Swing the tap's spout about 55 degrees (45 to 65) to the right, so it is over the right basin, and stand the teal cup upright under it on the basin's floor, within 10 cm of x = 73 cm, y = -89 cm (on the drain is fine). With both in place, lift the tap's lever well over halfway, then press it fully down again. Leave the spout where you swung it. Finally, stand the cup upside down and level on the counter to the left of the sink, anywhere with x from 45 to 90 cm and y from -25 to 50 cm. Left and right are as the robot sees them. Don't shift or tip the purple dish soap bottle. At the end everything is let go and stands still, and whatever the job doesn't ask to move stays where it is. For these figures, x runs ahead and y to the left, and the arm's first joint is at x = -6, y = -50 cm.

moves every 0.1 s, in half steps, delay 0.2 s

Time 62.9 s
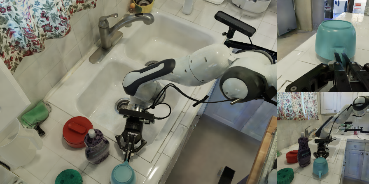C556 R488742331481514403402499519009e580648366

R486512515506502499492
R488508512506502499492
R488508512506502499492
R490508510506502501492
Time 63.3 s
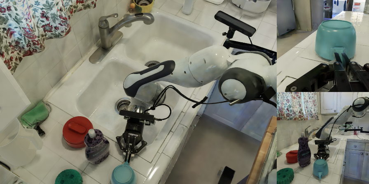C556 R488744331481514403402500520009e580650366

R492508510506502501492
R495506505
R496504503
hold
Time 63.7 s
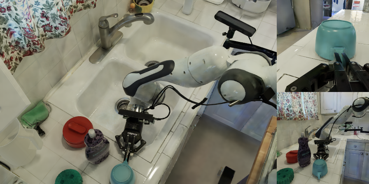C556 R487745333480516403402500520009e579650366

hold
hold
hold
R502498502500500500532
R502498502500500500532
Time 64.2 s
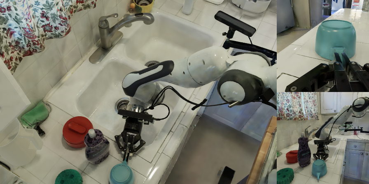C556 R487745333480516403402500521009e579650365

R502496502500500500532
R502494500500500500521
R503490508500500500508
R507488517
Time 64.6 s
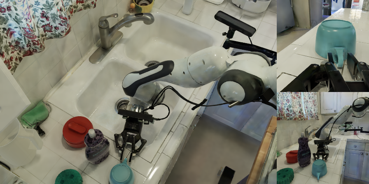C556 R487745333480516403402500521040e579650365

R511466539500500500540
R517446558500500500540
R521410569498498500540
R526382573498498498535
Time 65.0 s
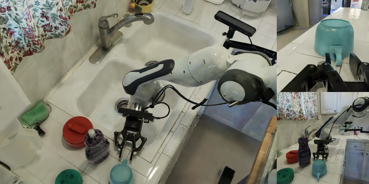C556 R487745335479518404402499521047e580649366

R527388558497496496523
R526406540499496496510
R525444514499494494500
R524474496499494494500
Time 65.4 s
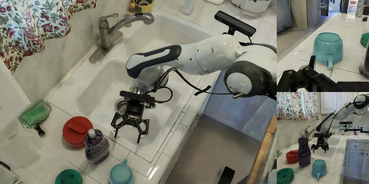C556 R487730347477517404403497523088e583643368

R524494487497494492500
R524500487497494494500
R523500490497494494500
R521498492497494494500
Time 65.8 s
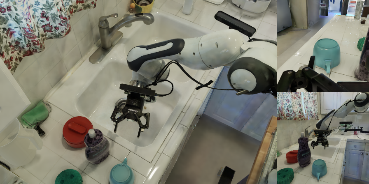C556 R488725348477517404403497523088e585639368

R519498494499496494500
R516498497
R512498500
R509496502
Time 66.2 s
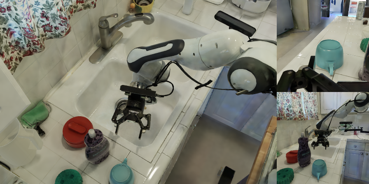C556 R489726347479516404402500522088e585639368

R504496501
R502496500
hold
hold
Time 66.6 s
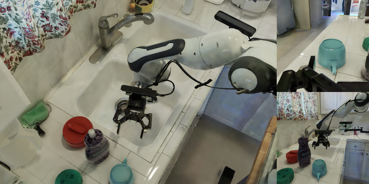C556 R490725348480517404402500521088e585639368

hold
hold
hold
R498502502
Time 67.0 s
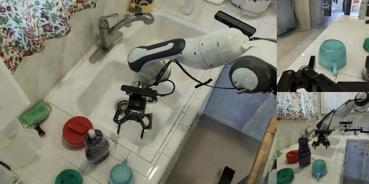C556 R491725347480517404402500520088e585638368

R498502502
R498502502
R496504501
R496504501
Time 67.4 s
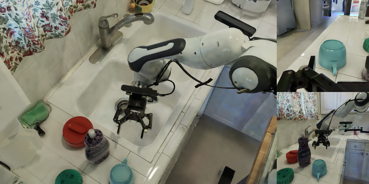C556 R491725347480517404402500521088e585638368

R496504501
R498504500
R498504500
R498504500
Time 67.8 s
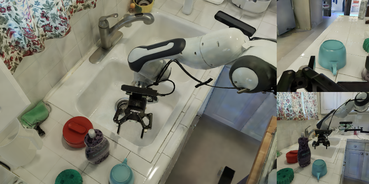C556 R491725347480517404402500521088e586638368

hold
hold
hold
hold
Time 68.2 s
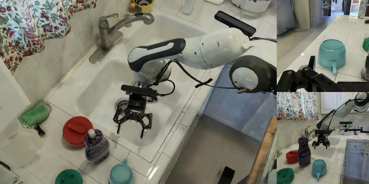C556 R491725347480517404402500521088e586638368

done
